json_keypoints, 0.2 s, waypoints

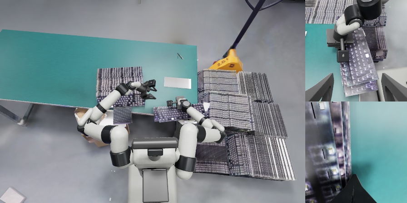R 486 -229 13, 29 0 -96, 96 6 29, 0. L 422 -21 290, -10 -80 -59, -99 12 0, 58. Camera -192 25 1299, 48 -3 -87, -3 -100 1
{"right": {"points": [451.4, -228.8, 128.3, 476.4, -229.3, 10.5, 495.6, -228.1, 16.3]}, "left": {"points": [433.4, 74.6, 361.0, 382.8, -16.4, 289.6, 460.7, -25.9, 289.8]}}

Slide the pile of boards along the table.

{"right": {"points": [438.7, -227.2, 114.4, 457.1, -226.5, -4.6, 476.9, -225.4, 0.2]}, "left": {"points": [433.6, 74.1, 361.3, 383.4, -16.2, 288.7, 461.5, -25.8, 289.2]}}
